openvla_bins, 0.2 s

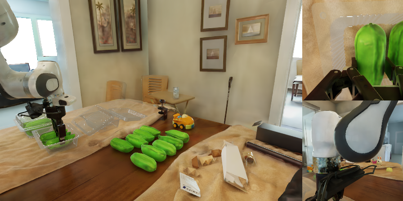R -403 177 848, 2 96 28, -62 -21 75, 48. Camera 435, -2 -96 -27

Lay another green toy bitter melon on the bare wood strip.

127 118 125 128 128 128 24
